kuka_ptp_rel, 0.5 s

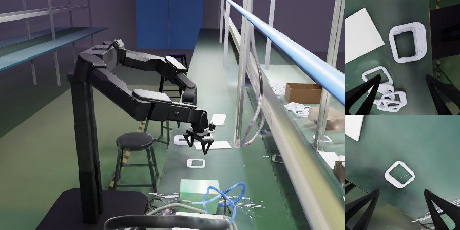R joints -70 36 89 -67 -75 13 73, 525 -243 85, 0 0 -100, 71 -70 0, 99. L joints 71 -24 -96 71 56 -48 -52, 455 79 65, -4 -17 -98, -98 20 0, 99. Camera 560 -1766 809, -10 93 -34, 99 10 0

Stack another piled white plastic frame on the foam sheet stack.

R: GRIP(100.0)
L: PTP_REL {A1 0.89, A2 -1.11, A3 3.63, A4 -11.41, A5 -22.65, A6 -19.34, A7 22.30}
L: GRIP(99.7)
